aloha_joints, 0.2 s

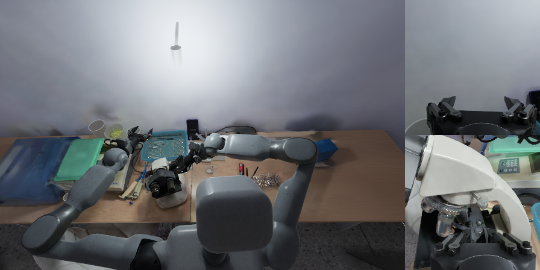R joints 63 65 -92 101 100 -14 -31, 394 188 193, -8 78 -62, 100 10 -1, 24. L joints 100 17 -68 -103 -100 11 -8, 656 330 265, 93 -26 -27, -28 -96 -3, 89. Camera -93 18 1068, 64 -2 -77, -7 -100 -3
[1.746, 0.305, -1.181, -1.792, -1.745, 0.196, -0.137, 1.00, 1.101, 1.128, -1.609, 1.770, 1.749, -0.251, -0.547, 0.27]

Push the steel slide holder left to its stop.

[1.746, 0.305, -1.181, -1.792, -1.745, 0.196, -0.137, 1.00, 1.138, 1.060, -1.623, 1.773, 1.723, -0.264, -0.613, 0.29]
